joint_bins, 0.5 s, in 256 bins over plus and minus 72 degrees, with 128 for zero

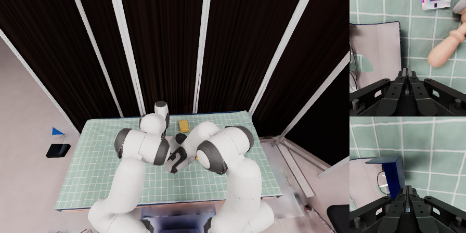R joints 17 24 14 -140 -2 185 74, 469 56 42, 26 25 -93, -96 1 -26, 1. L joints -32 38 19 -104 -18 139 -142, 626 91 46, 0 0 -100, 100 7 0, 1. Camera -116 9 1125, 65 0 -76, -2 -100 -2

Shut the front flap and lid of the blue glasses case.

128 128 128 128 128 128 128 1 124 119 130 118 130 129 126 0
